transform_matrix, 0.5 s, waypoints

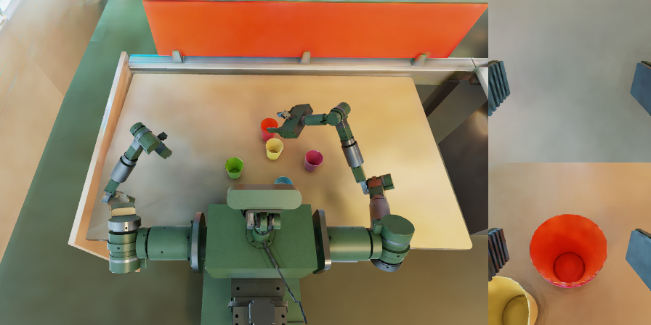R 567 -96 144, 39 67 -64, 86 -50 0, 86. L 471 399 89, 30 -2 -95, -66 -73 -19, 86. Camera -179 43 1197, 46 0 -89, 0 -100 1
right matrix: 0.320 0.865 0.388 0.567 0.549 -0.503 0.668 -0.096 0.772 -0.001 -0.635 0.144; gripper: 0.086
left matrix: 0.688 -0.659 0.304 0.471 -0.686 -0.727 -0.023 0.399 0.236 -0.192 -0.952 0.089; gripper: 0.086

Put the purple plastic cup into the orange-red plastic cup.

right matrix: 0.252 0.920 0.299 0.458 0.576 -0.391 0.718 -0.256 0.778 -0.008 -0.628 0.111
